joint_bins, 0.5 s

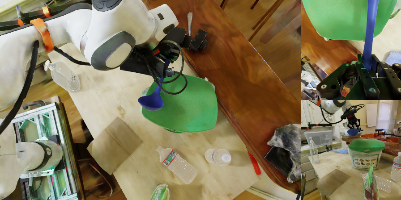R joints -6 -1 22 -113 -13 133 -31, 629 144 310, 40 -8 -91, -73 58 -37, 22. Camera 482 -124 945, 7 23 -97, 95 -30 0

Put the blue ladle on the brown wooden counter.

116 158 126 158 139 137 58 0
